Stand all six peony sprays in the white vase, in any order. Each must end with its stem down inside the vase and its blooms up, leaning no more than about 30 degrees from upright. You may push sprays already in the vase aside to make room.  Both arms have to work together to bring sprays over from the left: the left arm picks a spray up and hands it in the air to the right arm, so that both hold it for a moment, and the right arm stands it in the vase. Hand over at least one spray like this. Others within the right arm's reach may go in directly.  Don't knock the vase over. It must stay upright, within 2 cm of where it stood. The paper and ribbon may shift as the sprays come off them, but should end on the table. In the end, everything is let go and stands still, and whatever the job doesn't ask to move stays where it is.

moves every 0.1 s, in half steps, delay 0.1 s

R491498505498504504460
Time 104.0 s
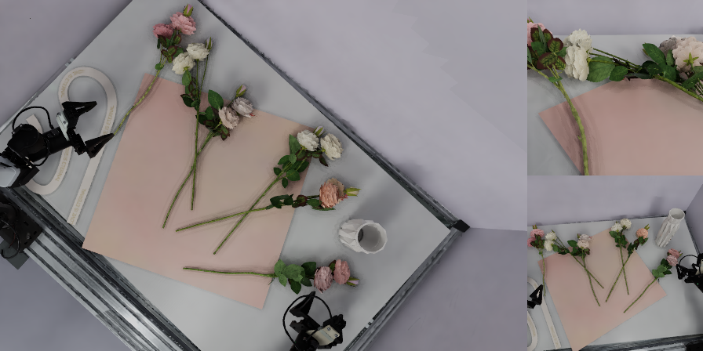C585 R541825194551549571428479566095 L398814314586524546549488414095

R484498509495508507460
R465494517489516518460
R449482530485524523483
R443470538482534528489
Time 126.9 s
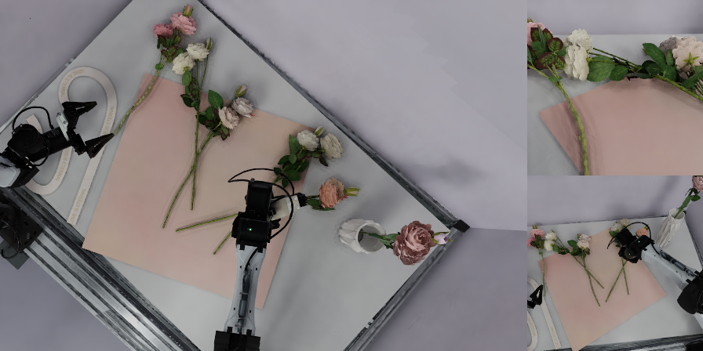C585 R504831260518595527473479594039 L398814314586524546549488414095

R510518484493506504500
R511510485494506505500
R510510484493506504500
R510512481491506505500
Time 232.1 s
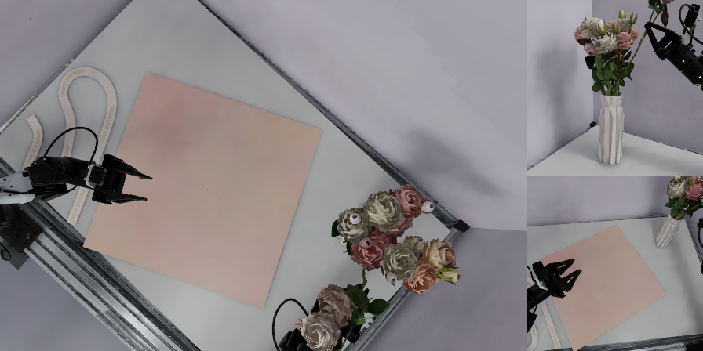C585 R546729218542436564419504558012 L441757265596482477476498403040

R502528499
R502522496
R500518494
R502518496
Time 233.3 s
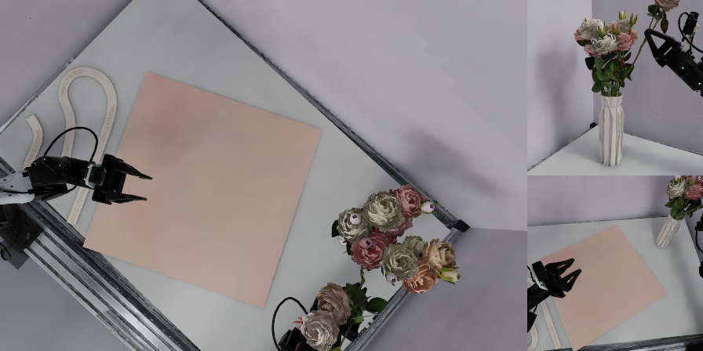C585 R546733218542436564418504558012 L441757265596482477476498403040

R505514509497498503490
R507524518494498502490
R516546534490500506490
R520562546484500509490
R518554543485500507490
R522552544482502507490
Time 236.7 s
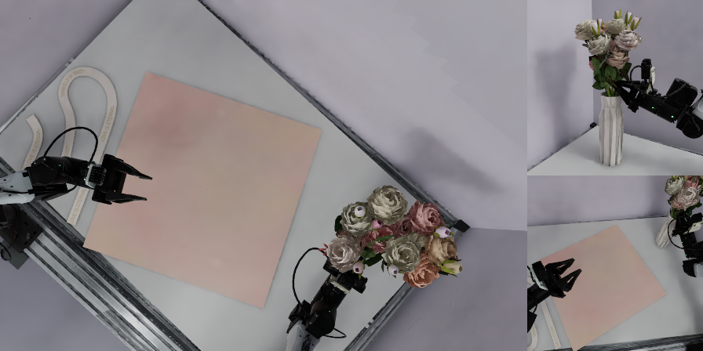C585 R557771237549464579418511556012 L441757265596482477476498403040

R500500500501500502529
R500498500501500502529
R494498490501500502526
R489498481
R474496454498500501500
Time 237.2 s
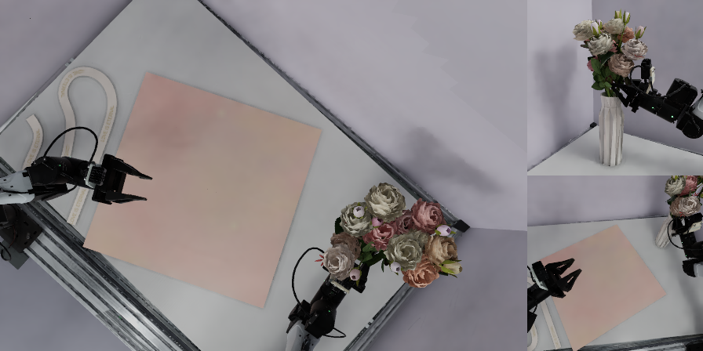C585 R557771238549464579418511556039 L441757265596482477476498403040

R460494429497500503500
R463480432
R461454423503502500500
R458450417500502500500
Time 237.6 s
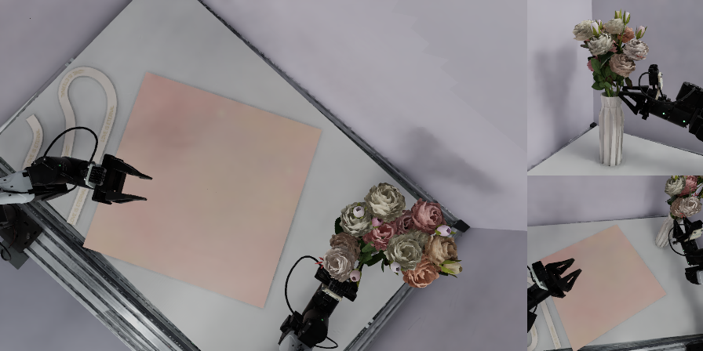C585 R552775232549470582417511554040 L441757265596482477476498403040

R458470417494502505500
R460478422485504513500
R462492427476506521500
R464514436463508531500
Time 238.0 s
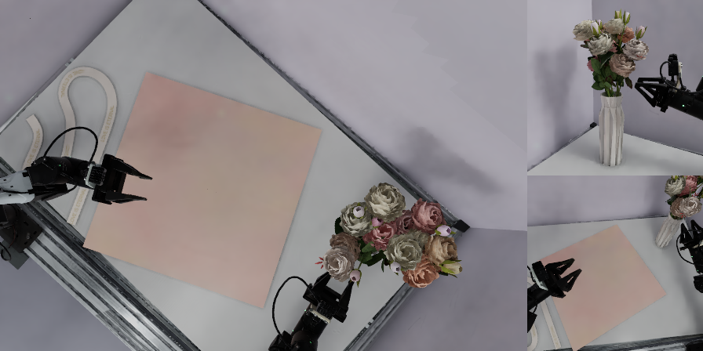C585 R544768222549472583416511553040 L441757265596482477476498403040

R467524446459510538500
R472540458453512543500
R472564464446514551500
R476574465445514552500
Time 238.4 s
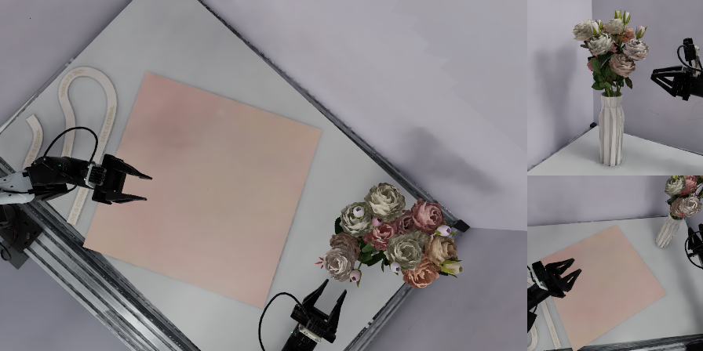C585 R537762214552488585416509553040 L441757265596482477476498403040

R481560466449516548500
R487546466460516539500
R490542467466514534500
R491540468472514529500
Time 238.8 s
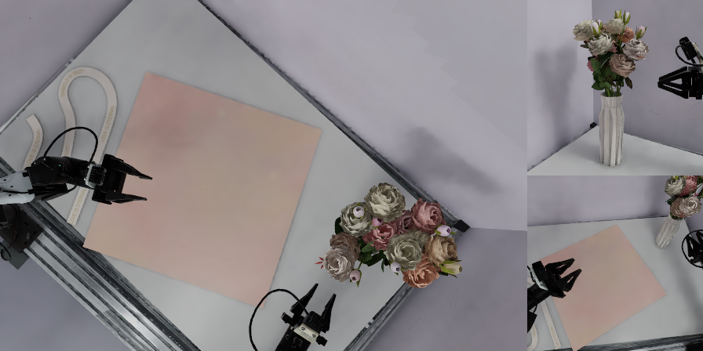C585 R532766212554516583416505554040 L441757265596482477476498403040

R491530468475512526500
R488514471480512522500
R494504474487512516500
R494500474489512515500
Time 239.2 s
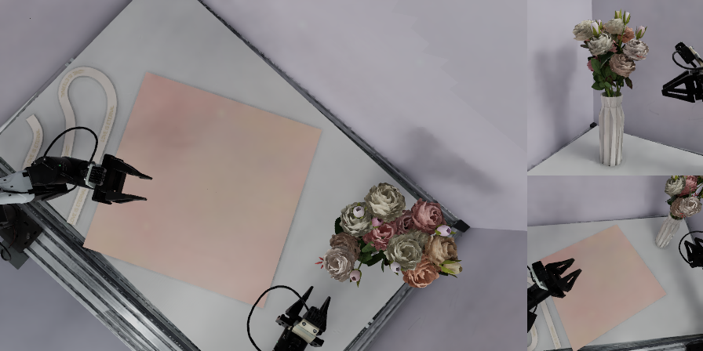C585 R530771209553533578417503555040 L441757265596482477476498403040

R494502474489512515500
R496498477493510511500
R500494482498510507500
R504494483501508504500
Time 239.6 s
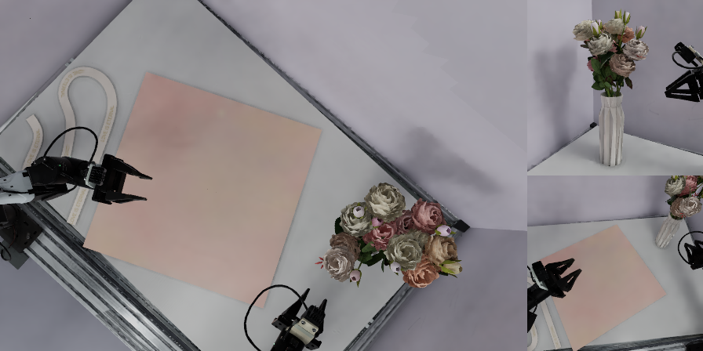C585 R528772208552540575417502556040 L441757265596482477476498403040

R505492485503508503500
R505488488504508502500
R507486489506508500500
R507484489504508499500
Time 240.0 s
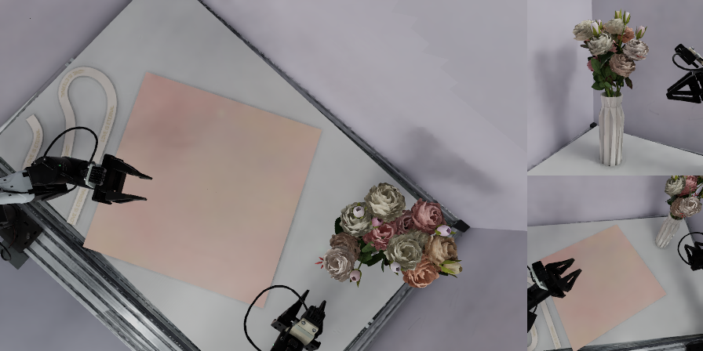C585 R528773207552542574418502557040 L441757265596482477476498403040

R505488493504506499500
R505494496
hold
hold
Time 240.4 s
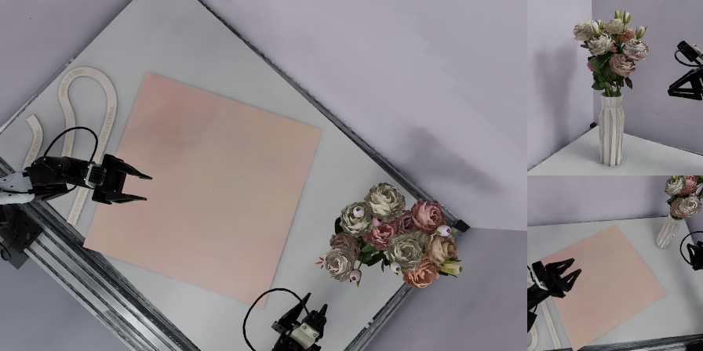C585 R529771206555540573420501559040 L441757265596482477476498403040

hold
hold
hold
hold
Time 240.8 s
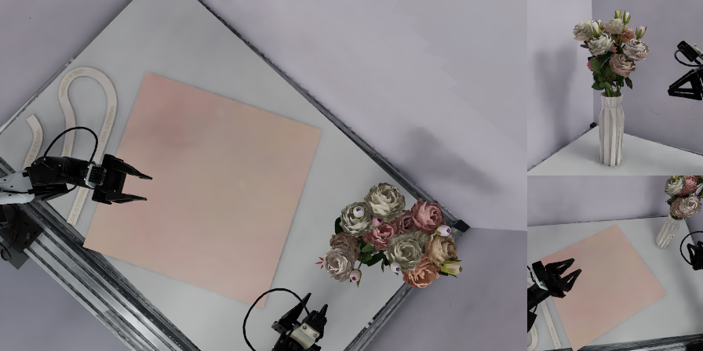C585 R529771206555540573420501560040 L441757265596482477476498403040

hold
hold
hold
hold
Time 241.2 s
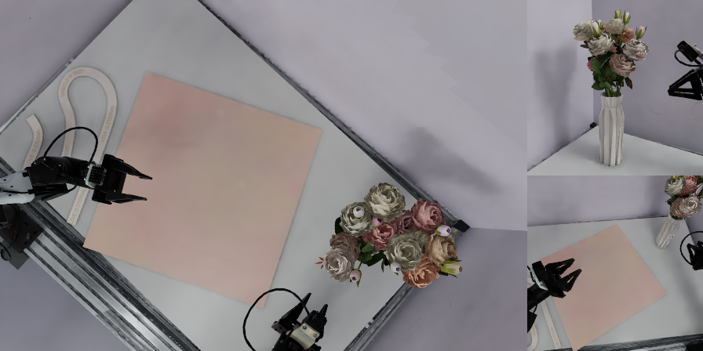C585 R529771206555540573420501560040 L441757265596482477476498403040

hold
hold
hold
hold
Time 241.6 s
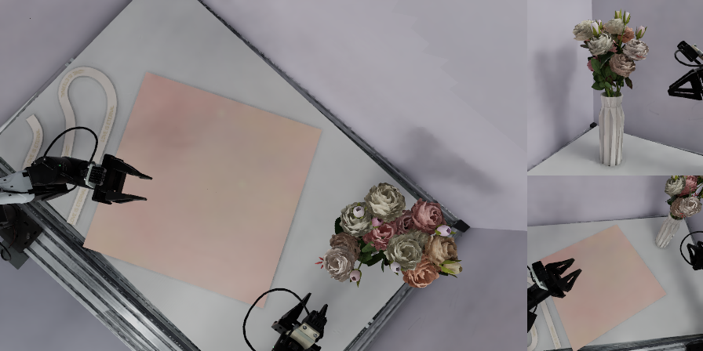C585 R529771206555540573420501560040 L441757265596482477476498403040

done
